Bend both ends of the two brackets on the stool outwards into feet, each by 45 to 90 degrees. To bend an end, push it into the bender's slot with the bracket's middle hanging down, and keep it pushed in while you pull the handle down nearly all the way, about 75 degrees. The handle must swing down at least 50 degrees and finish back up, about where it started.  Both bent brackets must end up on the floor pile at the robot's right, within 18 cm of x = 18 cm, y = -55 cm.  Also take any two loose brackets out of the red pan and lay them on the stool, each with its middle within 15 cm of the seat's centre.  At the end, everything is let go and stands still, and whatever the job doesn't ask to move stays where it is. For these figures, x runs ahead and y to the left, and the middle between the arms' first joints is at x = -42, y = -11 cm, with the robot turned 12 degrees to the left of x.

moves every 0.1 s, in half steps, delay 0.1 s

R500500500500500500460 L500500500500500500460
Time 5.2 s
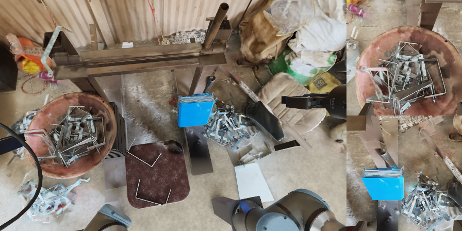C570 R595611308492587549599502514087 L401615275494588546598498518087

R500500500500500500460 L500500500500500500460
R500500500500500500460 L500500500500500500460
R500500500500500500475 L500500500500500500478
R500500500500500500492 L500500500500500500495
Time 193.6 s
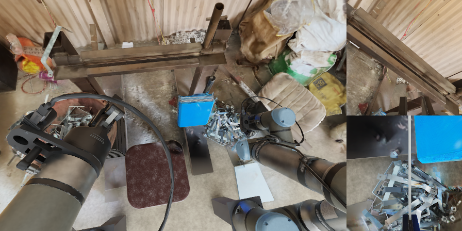C570 R607727320489598518493481598002 L471595295512550586568433529019

R573530460498490485497
R544518475498494490497
R521510489
R505504497
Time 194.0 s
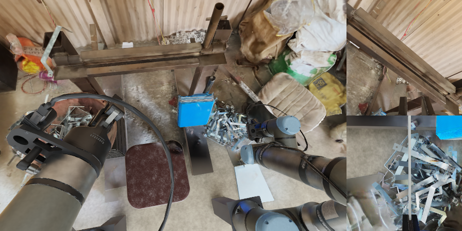C570 R620732314497599517485483597002 L471595295512550586568433529019

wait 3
R503506505
R510524525496500499497
R521548551493500499497
R533578572491500498497
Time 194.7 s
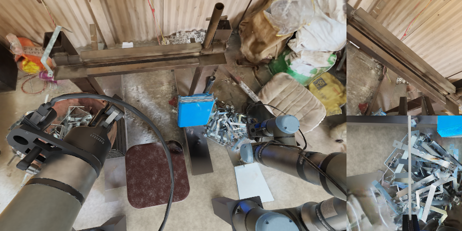C570 R621734316498599515485484598002 L471595295512550586568433529019

R546606581490502496497
R554632583489500498497
R563650577487500499497
R564662560487500499497
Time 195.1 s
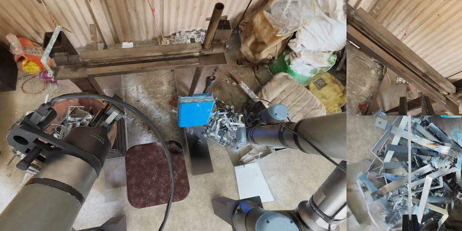C570 R629754331499600509485491598002 L471595295512550586568433529019

R562662542487500499497
R555648525489500498497
R545620513492500500497
R527578505
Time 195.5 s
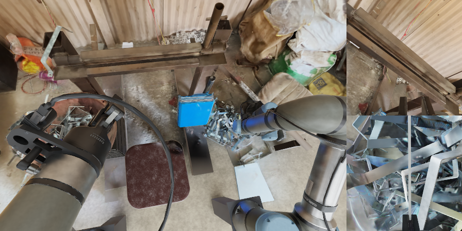C570 R640782339500600502485498599002 L471595295512550586568433529019

R514536502
R504508501
hold
hold
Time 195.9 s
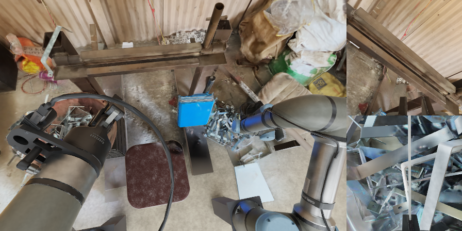C570 R643789339500600500485500599002 L471595295512550586568433529019

hold
R500502500
R500504500
R500506500
R500506500
R500506500
R500506500
R499508501
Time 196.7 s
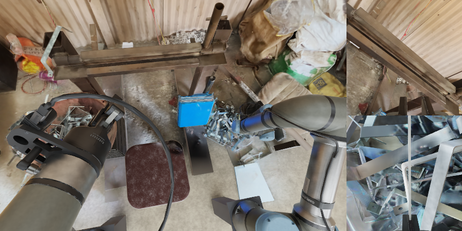C570 R643790339499600500485500599002 L471595295512550586568433529019

R499508501
R500506500
R500506500
R500506500
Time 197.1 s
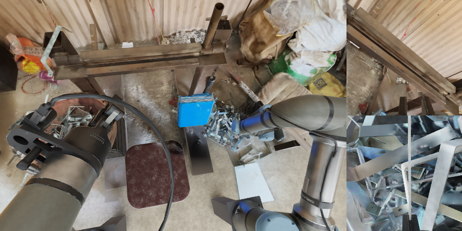C570 R643791339499600500485500599002 L471595295512550586568433529019

R500506500
R499506501
R499506501
R500508500
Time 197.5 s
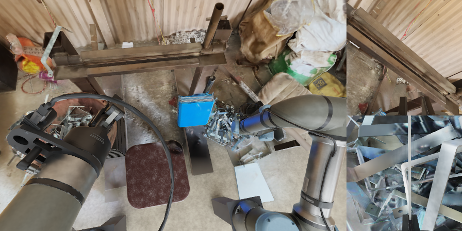C570 R643792339499600500485500599002 L471595295512550586568433529019

R500506500
R500506500
R499506501
R500506500
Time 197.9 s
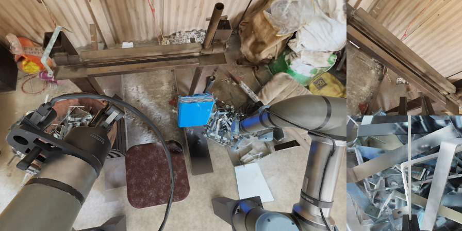C570 R643793339499600500485500599002 L471595295512550586568433529019

R499506501
R500506500
R500508500
R500506500
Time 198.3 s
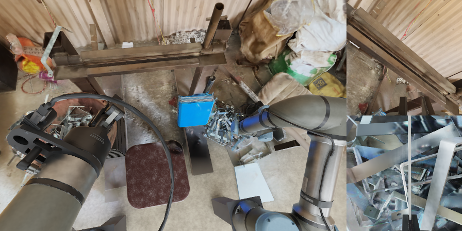C570 R643794339499600500485500599002 L471595295512550586568433529019

R500500500
R500500500
hold
hold
R500500500500500500514
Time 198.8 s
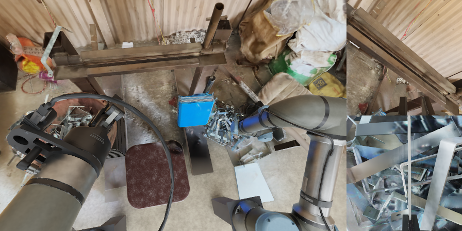C570 R643795339499600500485500599002 L471595295512550586568433529019

R500500500500500500513
R500500500500500500513
hold
hold
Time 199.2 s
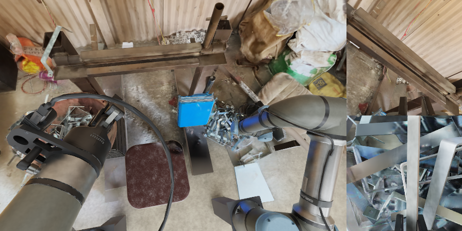C570 R643795339499600500485500599015 L471595295512550586568433529019

hold
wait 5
R500494500500500500506
R500488500500500500506
R500468500500500500506
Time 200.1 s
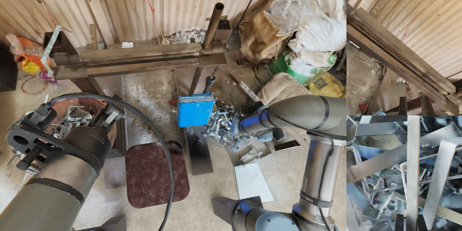C570 R643794339499600500485500599018 L471595295512550586568433529019

R500454500
R497418495504500501540
R497392489509500502540
R488374471511500502540
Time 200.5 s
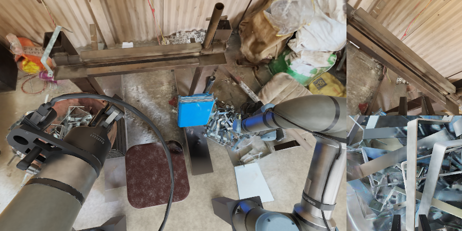C570 R642784338499600501485498599028 L471595295512550586568433529019

R483376458513500501540
R472384441513500501538
R469390432511500502525
R467396425511500502513
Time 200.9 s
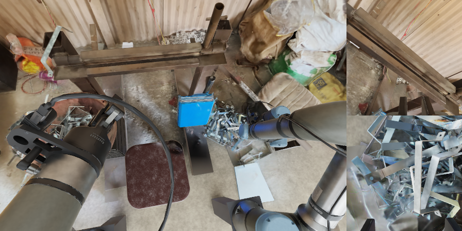C570 R639762330498600509485491598079 L471595295512550586568433529019

R467398425510500501500
R470404431510500501500
R472410438509500502500
R485446463507500501500
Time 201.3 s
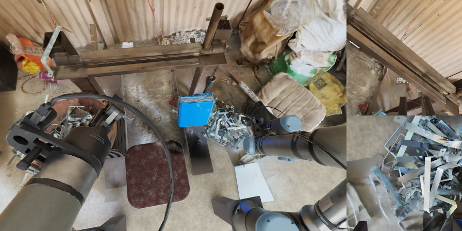C570 R634744316497599515485485598086 L471595295512550586568433529019

R492478485
hold
hold
hold
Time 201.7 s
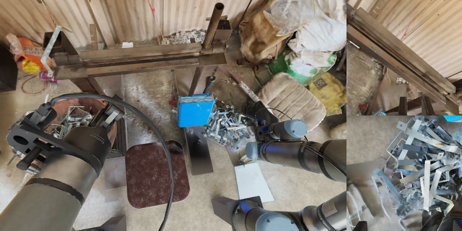C570 R632739313497598517485482597086 L471595295512550586568433529019

L495514506495500503500
L477550523485500511500
L452600545469502523500
L427650558454504534500
L411688555442510542500
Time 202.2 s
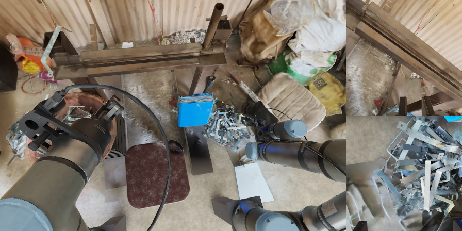C570 R632739313497598517485482597086 L465607300507561579574444537019

L402712538433516542500
L398718519429522538500
L401710495425526533500
L409688476429530525500
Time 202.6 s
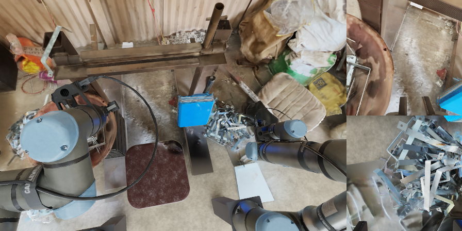C570 R632739313497598517485482597086 L448645306494589546589483543019

L424658465436528518500
L443618465451524510500
L466572475468516506500
L484528488486508501500
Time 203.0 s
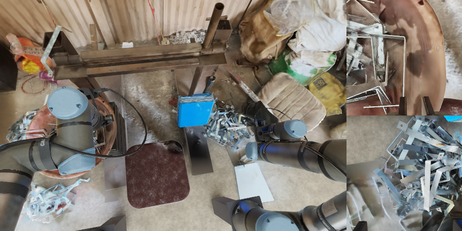C570 R632739313497598517485482597086 L435673301489599511595507529019

L496506499
hold
hold
hold
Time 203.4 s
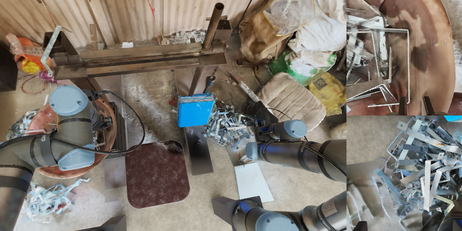C570 R632739313497598517485482597086 L434675300489599507596509527019

L492534515499498499500
L477616535490498494500
L464692546484498488500
L468684533484500488500
L484600512493500493500
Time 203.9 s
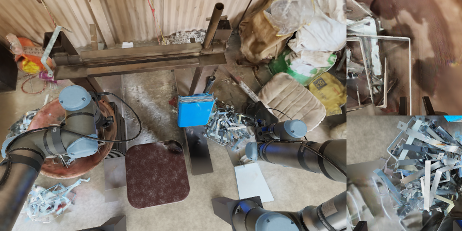C570 R632739313497598517485482597086 L430697306493600501596506527019

L496528502
hold
hold
hold
L500498500500500500481
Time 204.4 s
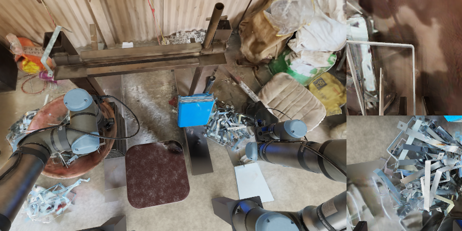C570 R632739313497598517485482597086 L429705307495600499596505527019

L500498500500500500481
L500498500500500500482
hold
hold
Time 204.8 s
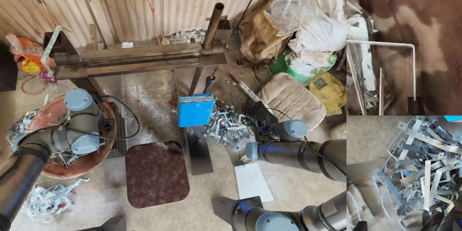C570 R632739313497598517485482597086 L429705307495600499596505527002

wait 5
L500496500
L500490500
L499480501
L500472503
L500454503
L503440503501502499498
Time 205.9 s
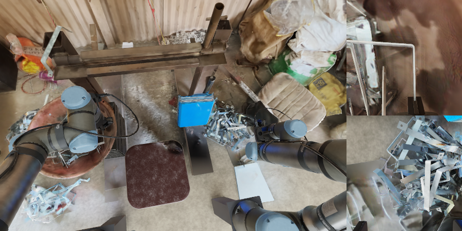C570 R632739313497598517485482597086 L428701307495600499596505527002

L508414500503506500498
L514400496504510498498
L528394487504512498498
L540400479504512498498
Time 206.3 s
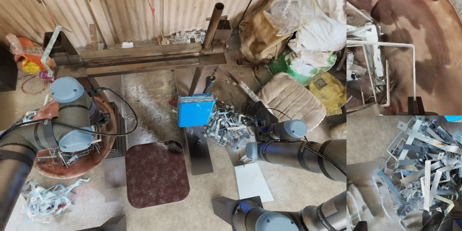C570 R632739313497598517485482597086 L430685306496600501597504523002

L555408468504510498498
L562414467506510500498
L569420462506510500498
L571424462504510501498
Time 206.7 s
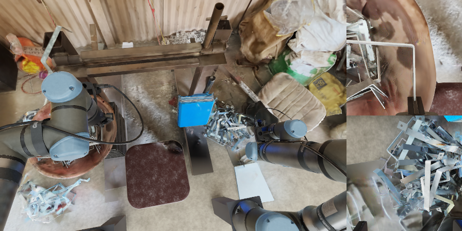C570 R632739313497598517485482597086 L440668301497600504599502517002

L569428462503510500498
L564434464503510500498
L552446471504508498498
L543458476503506500498
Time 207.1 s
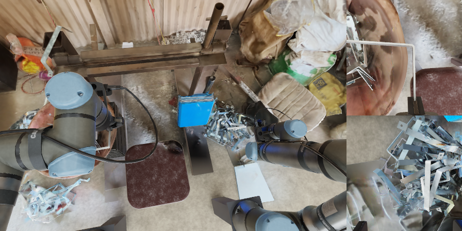C570 R632739313497598517485482597086 L452655294497600506599502510002

L523478489
L511490494
hold
hold
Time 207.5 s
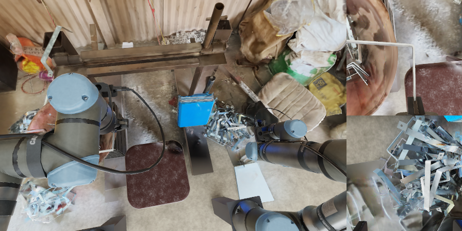C570 R632739313497598517485482597086 L456651292498600507600502509002

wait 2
L506508502
L526530507500502500498
L554560511501504499498
L584594508503508500498
L609616501503510500498
L628636485503510500498
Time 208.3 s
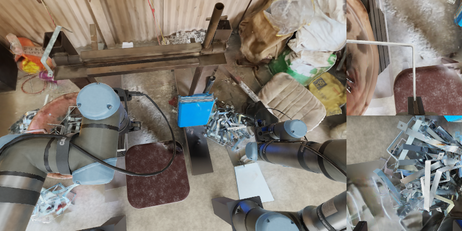C570 R632739313497598517485482597086 L467662294498600509600501505002

L640646466503510500498
L643652442504512501498
L640650421504512501498
L627642402504512498498
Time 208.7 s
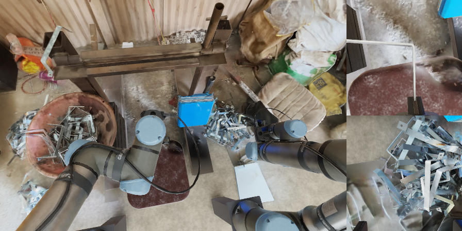C570 R632739313497598517485482597086 L493688287499599512600502498002

L610628392503510497498
L589610391503510497498
L566590401501508499498
L546566421503506500498
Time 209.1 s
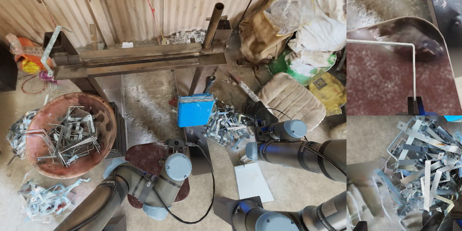C570 R632739313497598517485482597086 L512710268501599514600500492002

L525540448
L510518477
L500508494
L499504499
